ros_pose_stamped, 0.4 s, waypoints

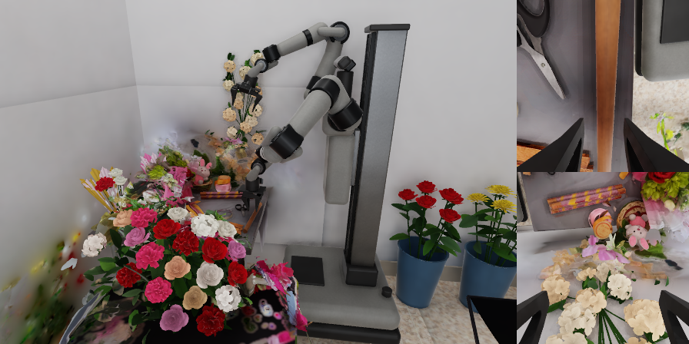R 395 -148 428, 29 0 -96, 96 0 29, 89. L 318 87 48, 0 0 -100, -100 10 0, 32. Camera 131 1233 631, 13 -93 -34, -99 -14 0
right_pose: {position: {x: 0.3946, y: -0.1476, z: 0.4285}, orientation: {x: 0.699, y: 0.700, z: 0.105, w: 0.103}}
right_gripper: {position: 0.0893}
left_pose: {position: {x: 0.3180, y: 0.0870, z: 0.0475}, orientation: {x: -0.671, y: 0.741, z: 0.002, w: 0.000}}
left_gripper: {position: 0.0316}

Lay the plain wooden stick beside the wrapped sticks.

left_pose: {position: {x: 0.3163, y: 0.0857, z: 0.0169}, orientation: {x: -0.668, y: 0.744, z: 0.002, w: -0.001}}
left_gripper: {position: 0.0314}
